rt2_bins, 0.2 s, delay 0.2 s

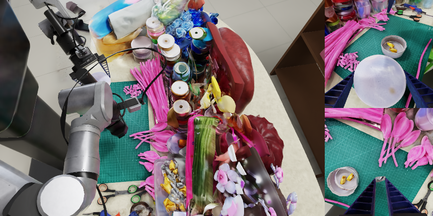R 301 -65 105, 21 9 -97, 43 -90 1, 21. L 193 161 87, 49 -71 -50, -82 -57 0, 97. Camera 435 -368 886, 2 44 -90, 100 -7 -2

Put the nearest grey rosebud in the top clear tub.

0 119 141 127 127 130 140 220 128 128 128 128 128 128 114
